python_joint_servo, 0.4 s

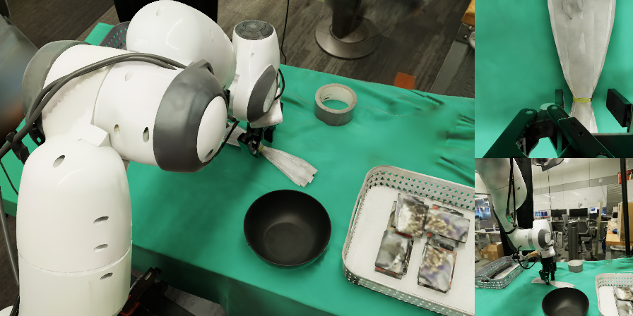R joints 19 30 -7 -117 -2 147 105, 589 114 12, 1 -7 -100, 100 -1 1, 46. Camera 10 -227 961, 45 32 -83, 58 -82 0
arm.servo_j([0.329, 0.524, -0.117, -2.034, -0.036, 2.561, 1.833])
arm.gripper.move(0.046)

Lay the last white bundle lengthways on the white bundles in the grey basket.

arm.servo_j([0.331, 0.517, -0.117, -2.043, -0.036, 2.563, 1.834])
arm.gripper.move(0.004)
